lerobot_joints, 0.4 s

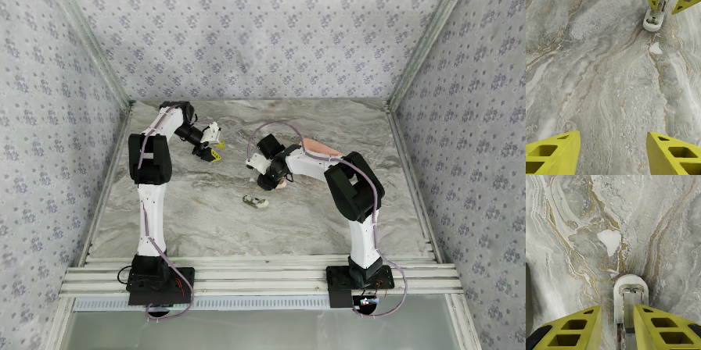R joints 37 115 76 -31 -7 -20, 335 -20 31, 18 30 -94, 86 -51 1, 22. L joints -5 143 120 -75 48 102, 443 149 63, -15 -73 -67, -98 20 0, 45. Camera -172 -6 948, 50 0 -86, -1 -100 0
{"right_j1.pos": 37.3, "right_j2.pos": 115.1, "right_j3.pos": 75.6, "right_j4.pos": -31.0, "right_j5.pos": -7.5, "right_j6.pos": -20.4, "right_grip.pos": 23, "left_j1.pos": -5.4, "left_j2.pos": 143.0, "left_j3.pos": 120.3, "left_j4.pos": -75.5, "left_j5.pos": 48.1, "left_j6.pos": 101.7, "left_grip.pos": 48}

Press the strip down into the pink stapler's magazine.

{"right_j1.pos": 37.5, "right_j2.pos": 115.4, "right_j3.pos": 77.6, "right_j4.pos": -32.7, "right_j5.pos": -7.6, "right_j6.pos": -20.2, "right_grip.pos": 24, "left_j1.pos": -5.4, "left_j2.pos": 143.0, "left_j3.pos": 120.3, "left_j4.pos": -75.5, "left_j5.pos": 48.1, "left_j6.pos": 101.7, "left_grip.pos": 48}
